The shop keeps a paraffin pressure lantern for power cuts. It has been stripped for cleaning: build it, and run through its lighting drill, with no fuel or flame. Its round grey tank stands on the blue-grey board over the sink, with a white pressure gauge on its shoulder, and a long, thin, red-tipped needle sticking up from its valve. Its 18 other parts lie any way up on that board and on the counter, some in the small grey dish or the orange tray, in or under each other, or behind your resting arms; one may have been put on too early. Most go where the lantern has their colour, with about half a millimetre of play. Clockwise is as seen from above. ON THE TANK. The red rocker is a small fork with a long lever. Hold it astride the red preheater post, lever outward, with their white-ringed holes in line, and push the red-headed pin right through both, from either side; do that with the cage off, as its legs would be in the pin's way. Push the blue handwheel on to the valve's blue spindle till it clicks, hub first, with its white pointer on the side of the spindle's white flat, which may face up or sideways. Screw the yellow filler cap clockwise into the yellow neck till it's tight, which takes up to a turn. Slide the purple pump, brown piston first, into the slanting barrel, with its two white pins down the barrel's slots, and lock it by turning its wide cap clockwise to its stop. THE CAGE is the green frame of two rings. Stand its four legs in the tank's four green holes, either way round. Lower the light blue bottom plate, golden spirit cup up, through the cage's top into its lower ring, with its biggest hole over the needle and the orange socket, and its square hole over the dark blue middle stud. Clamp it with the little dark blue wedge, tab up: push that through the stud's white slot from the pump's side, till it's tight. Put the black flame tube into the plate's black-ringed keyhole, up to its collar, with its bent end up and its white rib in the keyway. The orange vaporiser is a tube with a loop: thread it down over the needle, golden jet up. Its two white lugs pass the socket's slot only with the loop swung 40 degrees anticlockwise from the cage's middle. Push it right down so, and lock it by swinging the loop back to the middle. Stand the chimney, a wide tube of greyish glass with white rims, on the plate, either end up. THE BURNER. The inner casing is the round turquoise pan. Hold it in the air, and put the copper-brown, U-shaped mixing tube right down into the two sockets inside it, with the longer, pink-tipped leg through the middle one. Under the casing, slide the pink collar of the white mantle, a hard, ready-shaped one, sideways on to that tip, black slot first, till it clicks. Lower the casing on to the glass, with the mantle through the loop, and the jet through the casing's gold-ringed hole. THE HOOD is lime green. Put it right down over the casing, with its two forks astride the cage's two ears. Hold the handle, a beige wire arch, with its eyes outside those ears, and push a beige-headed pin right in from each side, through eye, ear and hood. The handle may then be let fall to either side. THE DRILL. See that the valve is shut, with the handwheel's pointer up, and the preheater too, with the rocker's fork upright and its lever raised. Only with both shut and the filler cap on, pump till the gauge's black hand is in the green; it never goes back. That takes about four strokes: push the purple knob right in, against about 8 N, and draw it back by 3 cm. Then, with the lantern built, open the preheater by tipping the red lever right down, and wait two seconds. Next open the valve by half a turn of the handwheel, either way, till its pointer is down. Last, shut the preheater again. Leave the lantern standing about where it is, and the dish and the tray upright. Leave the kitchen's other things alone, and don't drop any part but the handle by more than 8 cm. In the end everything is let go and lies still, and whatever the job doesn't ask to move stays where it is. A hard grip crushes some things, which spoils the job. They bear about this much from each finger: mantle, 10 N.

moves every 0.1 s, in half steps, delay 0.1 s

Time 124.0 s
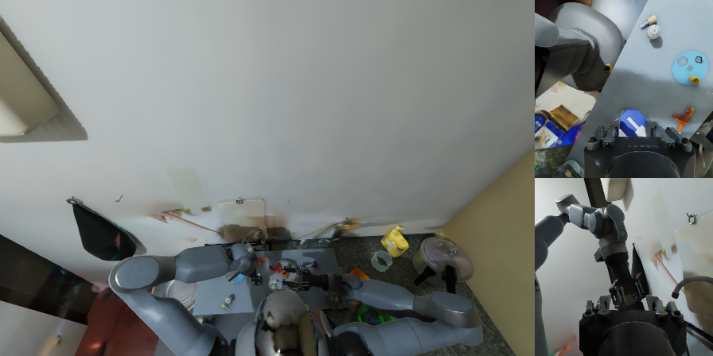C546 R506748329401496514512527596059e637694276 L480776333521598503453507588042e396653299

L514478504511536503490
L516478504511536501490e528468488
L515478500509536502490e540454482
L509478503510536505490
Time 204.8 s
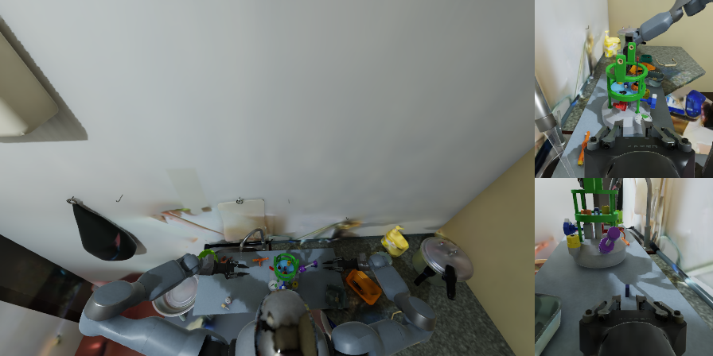C546 R573820367410542513514500599025e631739282 L468779347586549508510500400029e370680283

R468514497
R473512500
R479510500
R483510499
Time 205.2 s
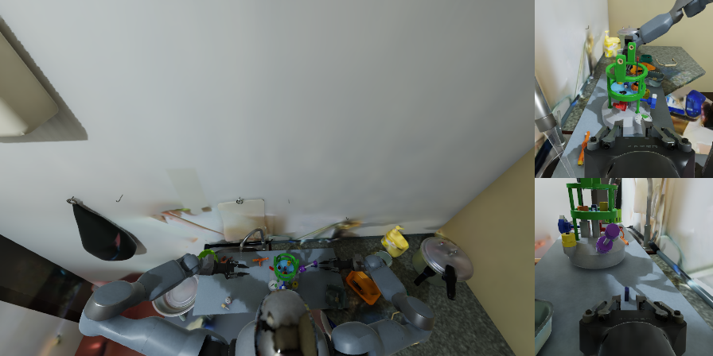C546 R567822367410542514515499599025e630740282 L468779347586549508510500400029e370680283

R489508499
R491506498
R491506498
R489506499
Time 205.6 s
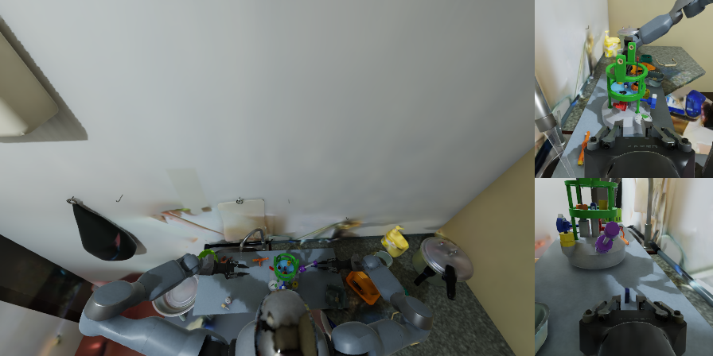C546 R565823368410542514515499599025e630741283 L468779347586549508510500400029e370680283

R489508499
R489508499
R491506498
R495504497499500498475
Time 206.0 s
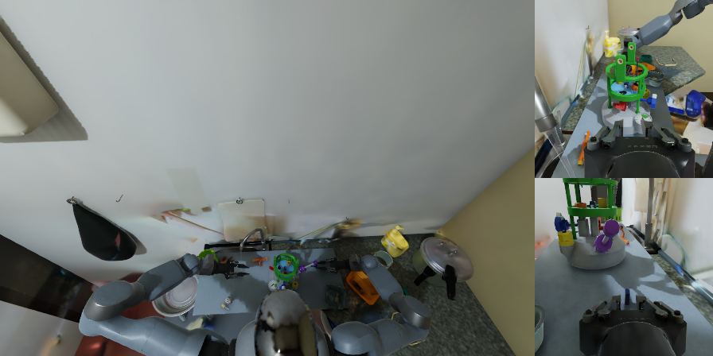C546 R563824368410542514515499599025e630741283 L468779347586549508510500400029e370680283

R499502498499500498475
R501500498498500501486
R502502499498500501493
R502502501500502500493
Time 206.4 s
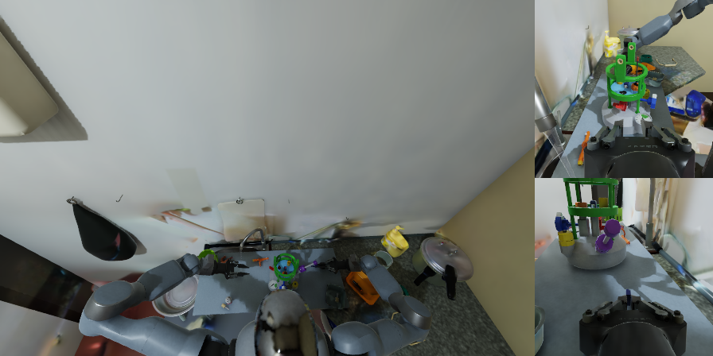C546 R563824367410542513514499599008e630741283 L468779347586549508510500400029e370680283

R500500500500500500493
hold
hold
hold
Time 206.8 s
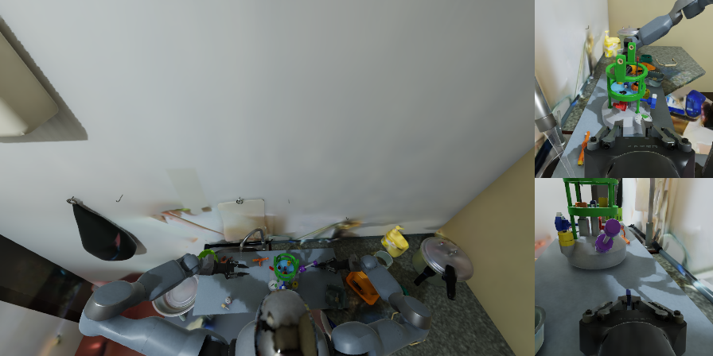C546 R563824367410542513514499599008e630741283 L468779347586549508510500400029e370680283

hold
R502472501
R502444501500502500493
R525420515502510501493
R544414522504516501493
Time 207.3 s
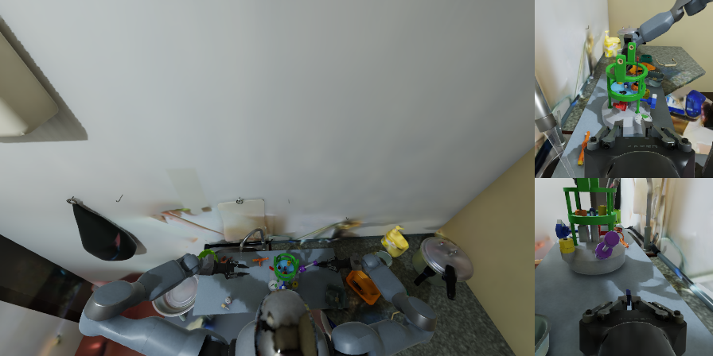C546 R565815369411542516518500598008e633735280 L468779347586549508510500400029e370680283

R559414522504520501493
R558412518504520501493
R527410498504514499493
R497402482505510496493
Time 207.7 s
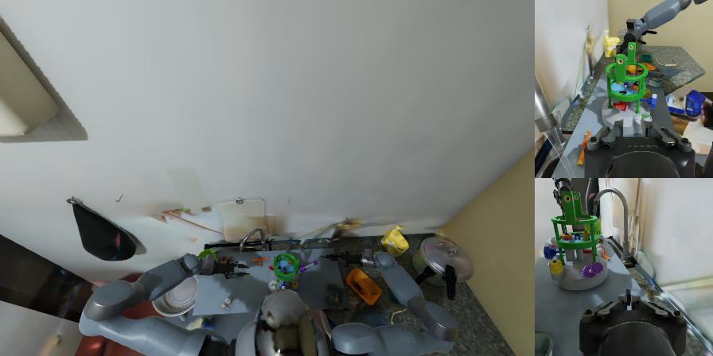C546 R576800373414542529531497595008e637724273 L468779347586549508510500400029e370680283

R454426472506502498493
R431456473505498503493
R420472472502496506493
R455482482
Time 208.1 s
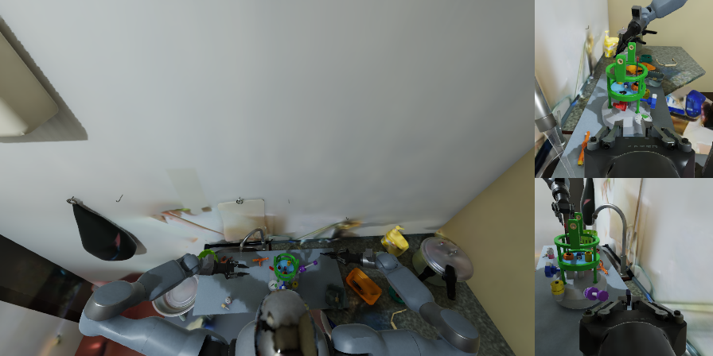C546 R569787369415541534534493594008e640712266 L468779347586549508510500400029e370680283

R456490478499494502493
R443496471499492502493
R428494463499490504493
R431502458497488505493
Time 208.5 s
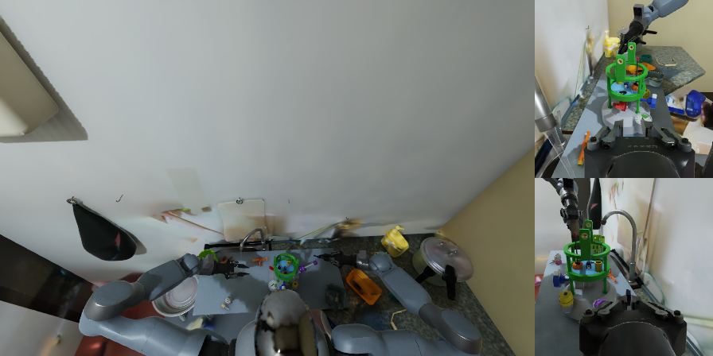C546 R559785365413540530530494595008e640711265 L468779347586549508510500400029e370680283

R432508456495486504493
R432512456495488504493
R458504471497492503493
R458506471497492503493
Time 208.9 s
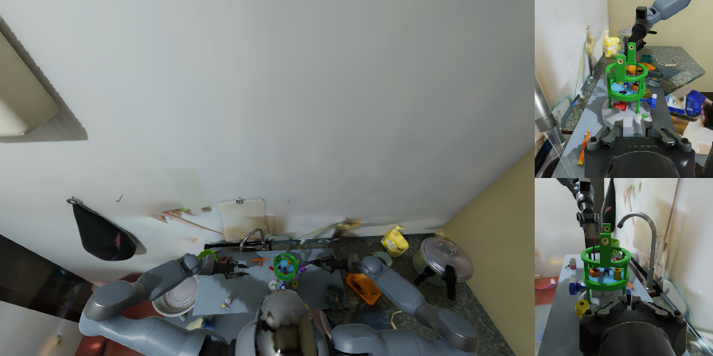C546 R545786357410538522522497597008e639713266 L468779347586549508510500400029e370680283

R447508468496490501493
R435508459495488504493
R440504474497492503493
R448502488
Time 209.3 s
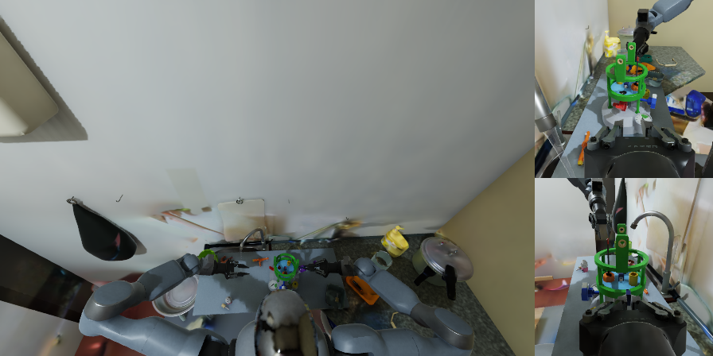C546 R537788352409538516517500599008e639716268 L468779347586549508510500400029e370680283

R455498495501496502493
R470498497
R477500499
R479504500
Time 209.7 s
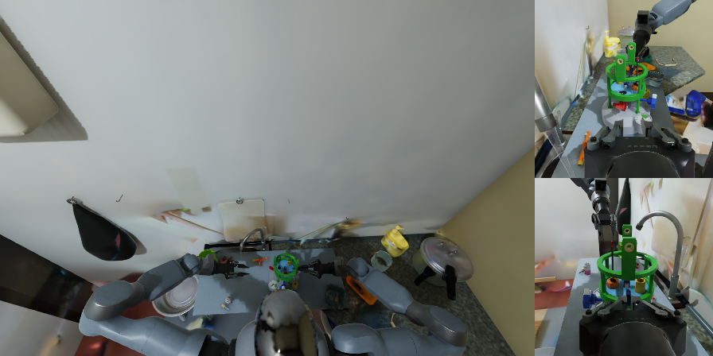C546 R529789351409538514515500599008e638720270 L468779347586549508510500400029e370680283

R479504500
R483502499
R485502500
R487504500
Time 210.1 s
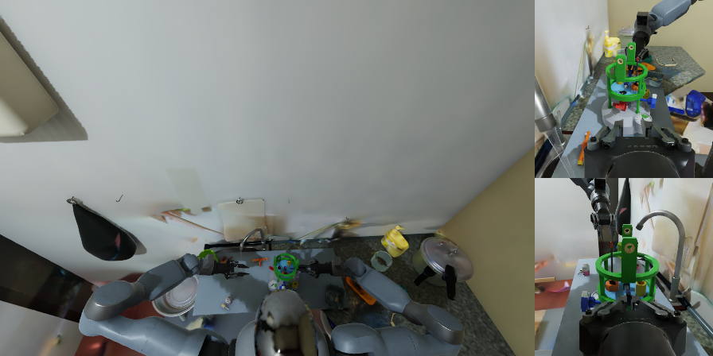C546 R526789351408538514515500599008e638722271 L468779347586549508510500400029e370680283

R487506498
R489506497
R491508497
R494508495
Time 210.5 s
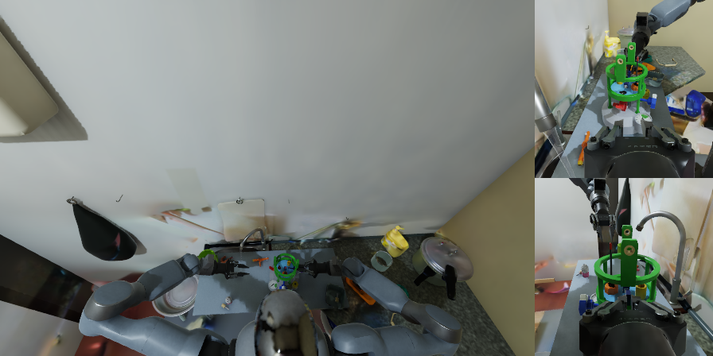C546 R524789352408537514515499599008e638723272 L468779347586549508510500400029e370680283

R497506497
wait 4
R498502499
R496504499499500496493
R491504498
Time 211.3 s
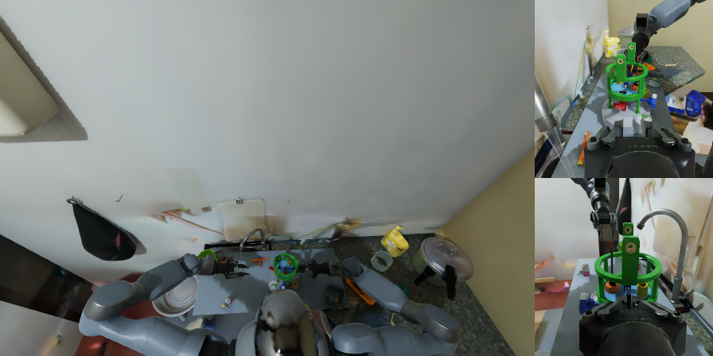C546 R523791351409538514515500599008e637724272 L468779347586549508510500400029e370680283

R485500500
R484500501
R485500500
R485500500
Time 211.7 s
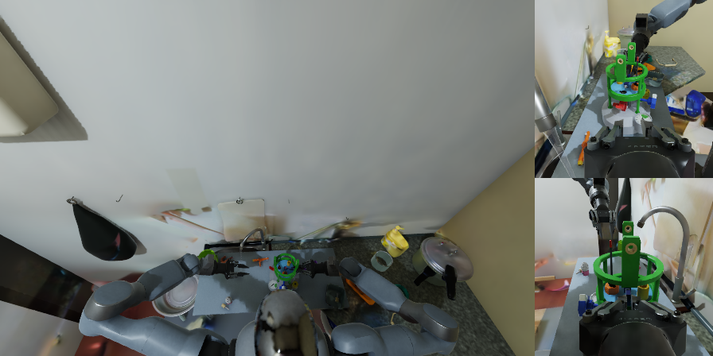C546 R521791352409539514515500599008e637725273 L468779347586549508510500400029e370680283

R485500500
R485500500
R487500500
R489500499
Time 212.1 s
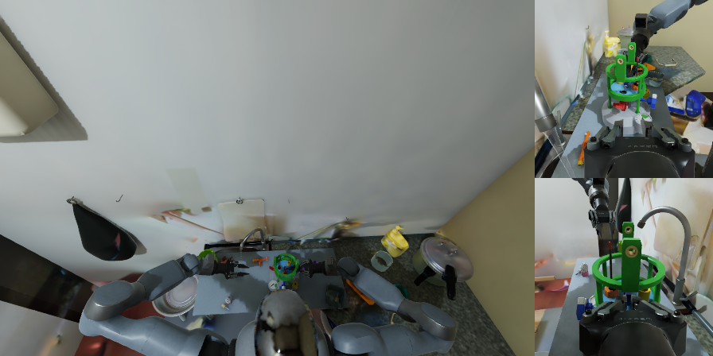C546 R519791352409539514515500599008e637727274 L468779347586549508510500400029e370680283

R487500500
R485500500
R487500500
R492500500
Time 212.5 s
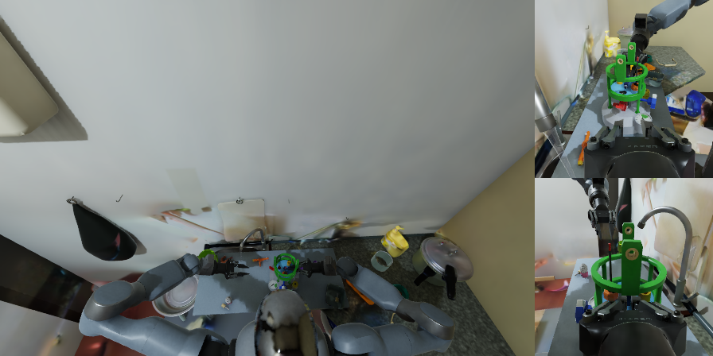C546 R517791352409539514515500599008e636728275 L468779347586549508510500400029e370680283

R496500499
R496500499
R496500499
R496500499
R496500499
R496500499
R496500499
R496500499
R496500499
R496500499
R496500499
R496500499
R498500499
R499500498
R499500498500500500514
R498500499500500500505
hold
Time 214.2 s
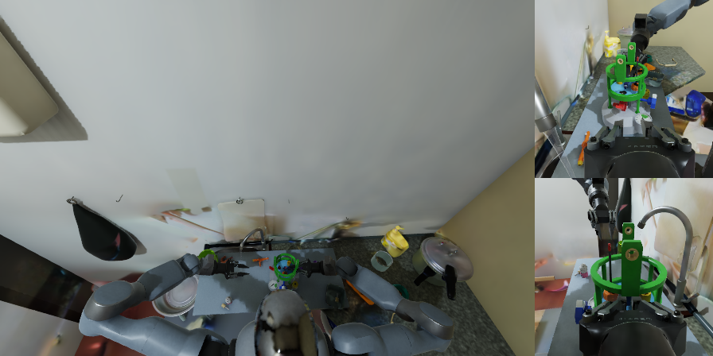C546 R517791352409539514515500599012e636728275 L468779347586549508510500400029e370680283

hold
hold
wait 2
R524488497
R548478492
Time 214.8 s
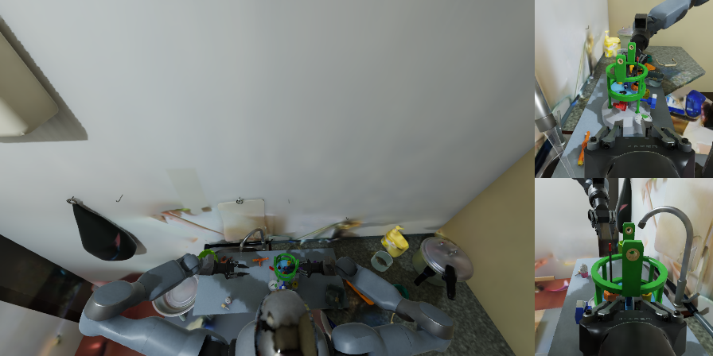C546 R517791352409539514515500599012e636727274 L468779347586549508510500400029e370680283

R567474492
R569474492
R545484497
R548500498500508494500
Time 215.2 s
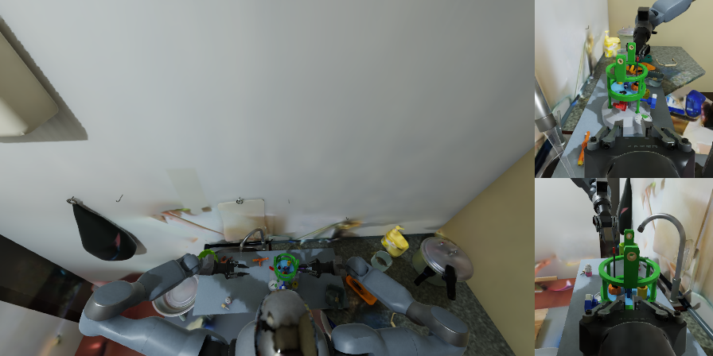C546 R529786350409539514515500599012e639718269 L468779347586549508510500400029e370680283

R562508492498512488500
R556510492497510489500
R550514491497512489515
R560524490497518484515
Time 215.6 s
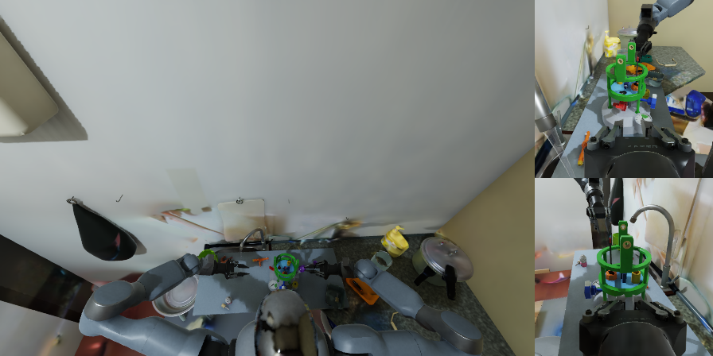C546 R539787350413546520522500598014e640708264 L468779347586549508510500400029e370680283

R565526487497518482511
R562526485497518482500
R565528487497518482500
R562528485497518482500
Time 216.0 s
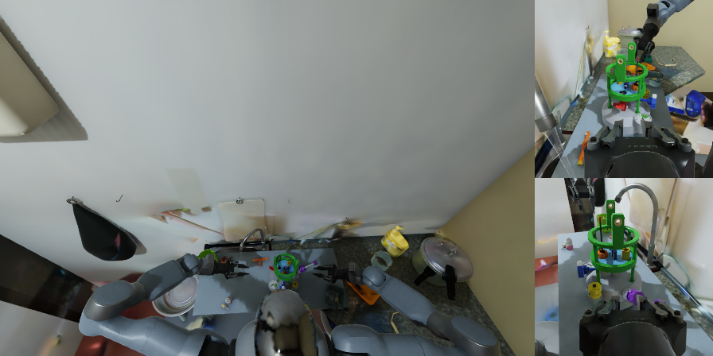C546 R553792348423556530535498594027e639697258 L468779347586549508510500400029e370680283

R563528487497518482500
R565528487495518483500
R565528487495518483500
R565526487496518480500
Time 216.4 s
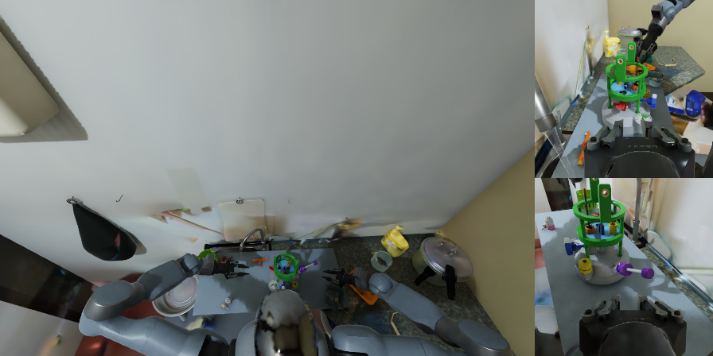C546 R566798346436566539547494588027e637687254 L468779347586549508510500400029e370680283

R567528486496518480500
R563526487497518482500
R565528487497518482500
R565528487497520482500
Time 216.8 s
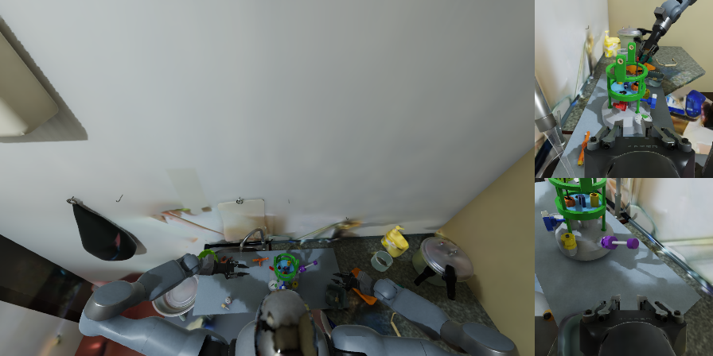C546 R580804345451575545558489581027e635681252 L468779347586549508510500400029e370680283

R565526487495520483500
R563526487495518483500
R566526489497518482500
R565526487497518482500
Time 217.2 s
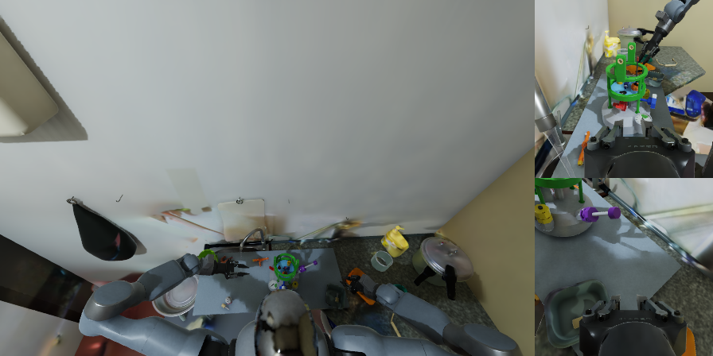C546 R594809343468581549567482572027e634678251 L468779347586549508510500400029e370680283

R565526487497518482500
R563524487497518482500
R557524487495516485500
R535516492497512490500
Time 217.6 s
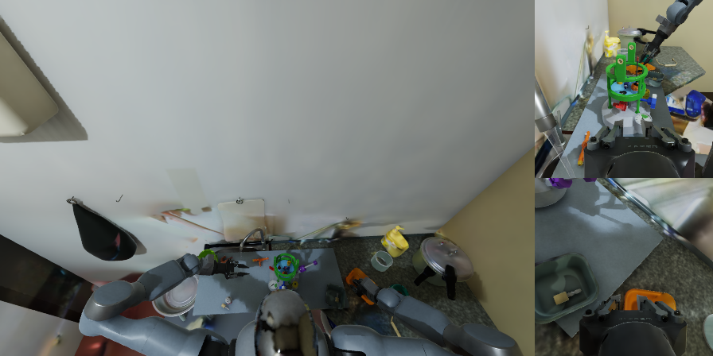C546 R607814341486585550573474564027e634677252 L468779347586549508510500400029e370680283

R527518498498508494500
R525520501498506494500
R525520501498508494500
R521516500498506494500
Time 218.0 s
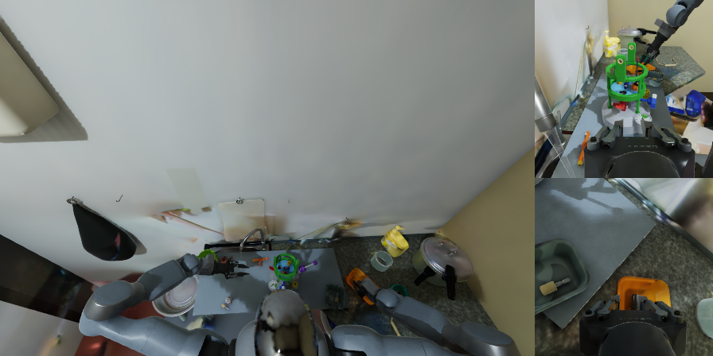C546 R614818341494586550575471559027e635679253 L468779347586549508510500400029e370680283

R516514499499504496500
R515510500499504496500
R513508500
R509508502499502498500
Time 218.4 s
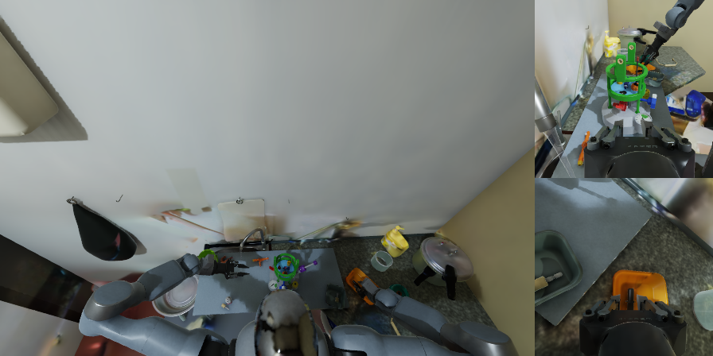C546 R616821341498587549576470557027e636681254 L468779347586549508510500400029e370680283

R511508501
R511508501499504498500
R511506501
R504504499
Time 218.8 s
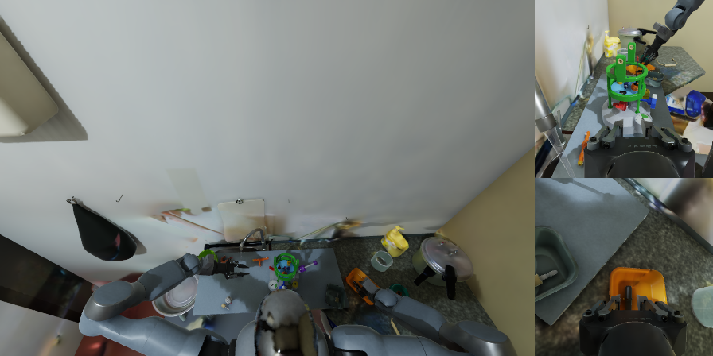C546 R618822341499587549577469556027e636682254 L468779347586549508510500400029e370680283

R504502499
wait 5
R500516508498500501500
R503528516497500503500
R503528518497500503500
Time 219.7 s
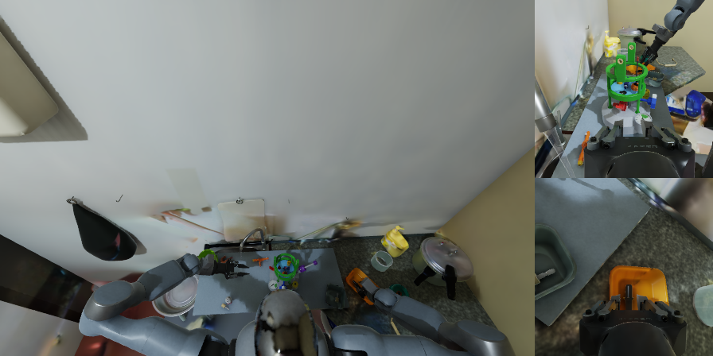C546 R618824341499588548577470556027e637685255 L468779347586549508510500400029e370680283

R507520517
R502516514
R503514510
R504508505
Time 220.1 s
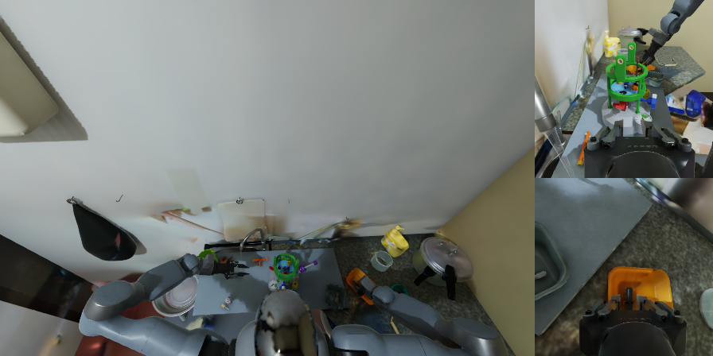C546 R618829344498588547577471556027e638690257 L468779347586549508510500400029e370680283

R502506506
R500508506
R500508506
R504508507
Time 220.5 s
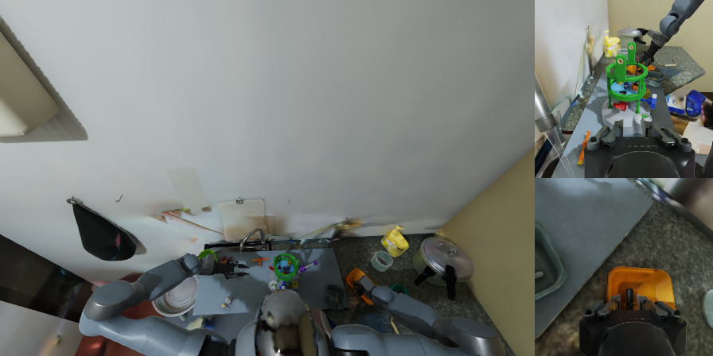C546 R618831345498588547577471556027e639692258 L468779347586549508510500400029e370680283

R504508507
R502506506
R501502504498500501473
R501498502500500500473
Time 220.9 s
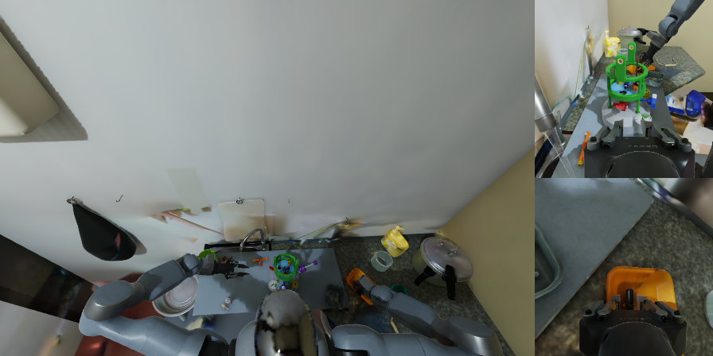C546 R618832346498588547577472557022e639694258 L468779347586549508510500400029e370680283

R501496504500500500483
R501498502500500500487
R501498502500500500487
R501498504502500499487
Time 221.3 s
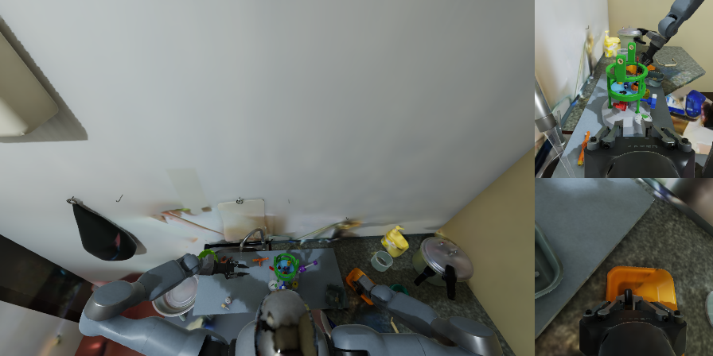C546 R618832346498589546577472557014e639694258 L468779347586549508510500400029e370680283

hold
hold
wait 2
R500470500 L511474497497498505500
R498440499501498498490 L524446495495494510500
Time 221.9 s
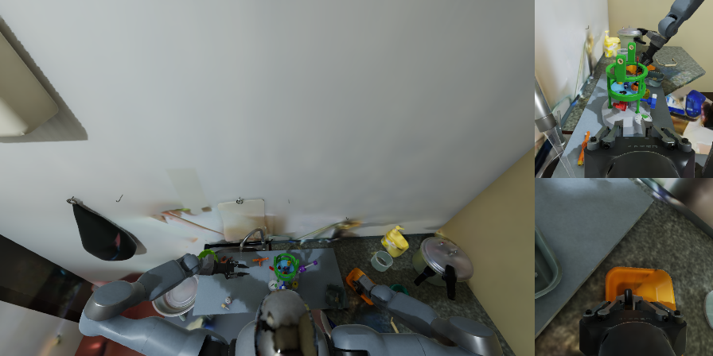C546 R618831346498588547577472557014e639693258 L468779347586550508511499401029e370679282

R494446502507488494490 L534426494497494509500
R483472499508480491490 L533428490497494509500
R483484491506480492490 L530430489495494512500
R489490493503488495490 L520454492498496507500
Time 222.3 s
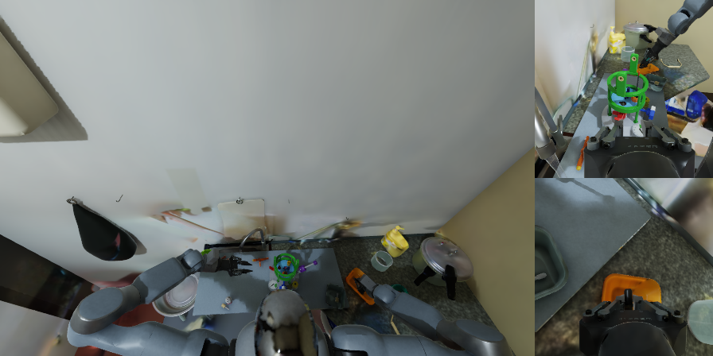C546 R617822347498586551570465562014e637686255 L473766346581557511516495401029e372671276

R492492494505488494490 L521456494498496507500
R489488493508482491490 L523444493495494510500
R488486489507480489490 L531428493497494511500
R491492492505488494490 L521454494498496507500
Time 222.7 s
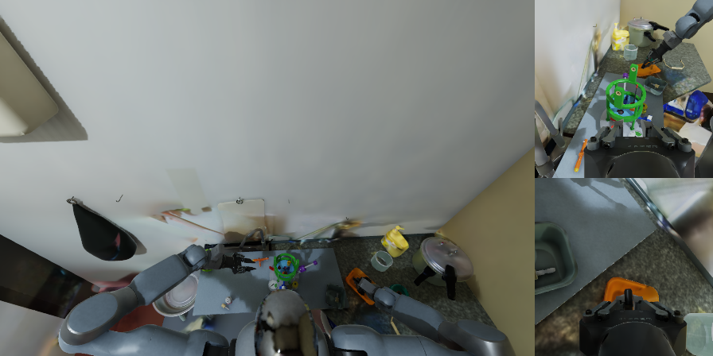C546 R615819346496584555560458568014e636683255 L478756344577563512521493403029e375663271

R490490495505488494490 L521456494498498507500
R490486495508482491490 L523444493495494510500
R487484491510480491490 L529430493497494511500
R491494490505488494490 L519456494498498509500
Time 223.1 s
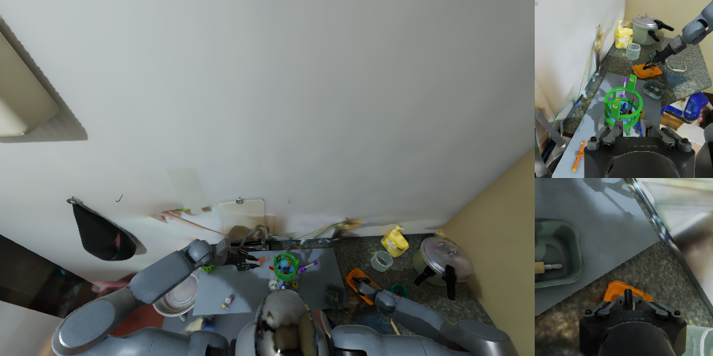C546 R613816346494580560547450572014e635680254 L483743343572569513527490404029e380654267

R491492492505488494490 L518456497498496509500
R488486495508482491490 L524442495495494510500e531464478
R489486491507480489490 L528428496497494511500e544452474
R491492492503488495490 L516452499500496506500
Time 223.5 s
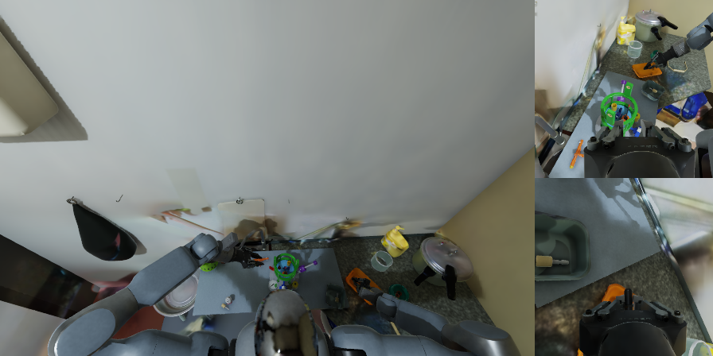C546 R611814345492578562537444574014e634677254 L487735341567573512530488405029e386647264

R489488493506484492490 L526460503500496508500
R484478494511474486490 L544456499495492510500
R487486491506482492490 L534462502498496509500e576440483
R488486493508482491490 L510484505e559458480
